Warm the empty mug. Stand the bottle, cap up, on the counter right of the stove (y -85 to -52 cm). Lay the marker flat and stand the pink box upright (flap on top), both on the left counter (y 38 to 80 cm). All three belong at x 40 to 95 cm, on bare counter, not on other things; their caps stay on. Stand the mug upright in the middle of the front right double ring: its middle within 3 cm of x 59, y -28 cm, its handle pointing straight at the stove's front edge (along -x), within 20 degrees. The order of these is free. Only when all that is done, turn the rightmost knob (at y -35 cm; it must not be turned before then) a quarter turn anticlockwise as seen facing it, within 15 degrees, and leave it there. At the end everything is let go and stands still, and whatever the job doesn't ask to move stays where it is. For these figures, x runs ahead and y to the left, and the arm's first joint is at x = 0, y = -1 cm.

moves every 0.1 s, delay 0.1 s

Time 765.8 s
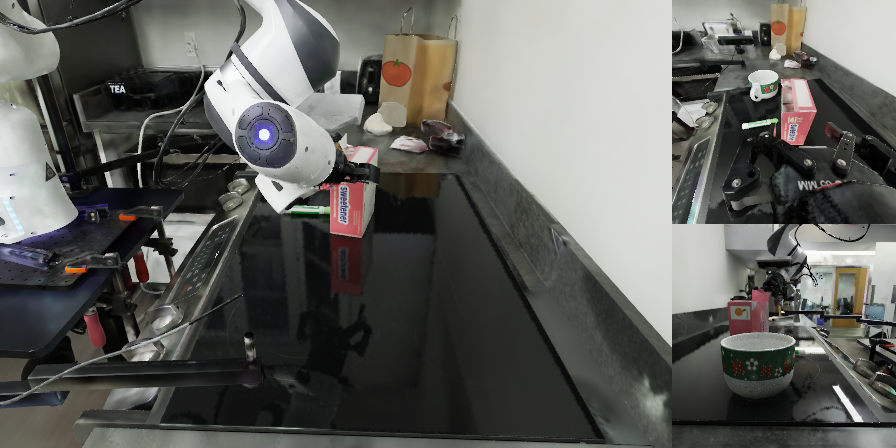C528 R505577440525548584596499472085e399472417

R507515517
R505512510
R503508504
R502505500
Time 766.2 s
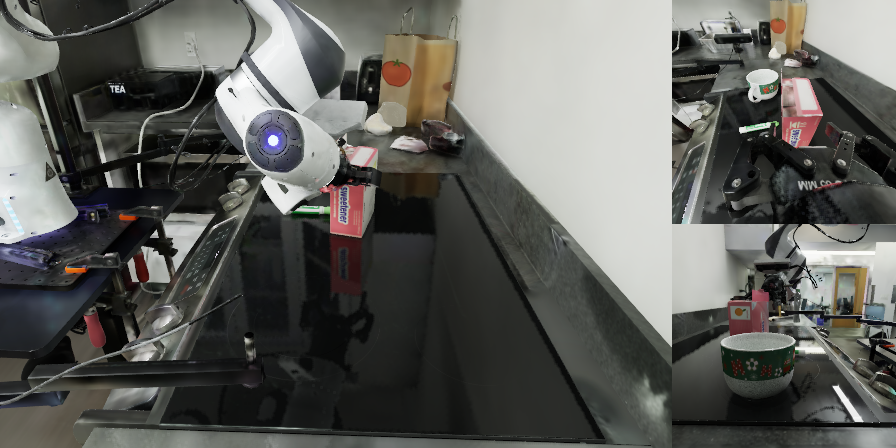C528 R505580444524548584596500472085e400473417

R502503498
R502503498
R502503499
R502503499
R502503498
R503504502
